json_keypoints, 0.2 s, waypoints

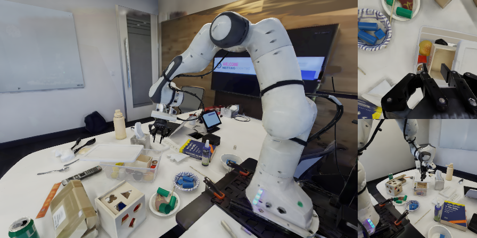R 578 92 224, -7 29 -95, 63 75 18, 33. Camera -94 563 658, 68 -65 -34, -68 -73 3
{"arm": {"points": [585.7, 56.9, 338.9, 560.7, 71.6, 219.4, 594.6, 111.8, 229.3]}}

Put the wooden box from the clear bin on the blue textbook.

{"arm": {"points": [616.5, 51.3, 313.0, 588.7, 73.9, 195.8, 623.8, 108.1, 204.7]}}
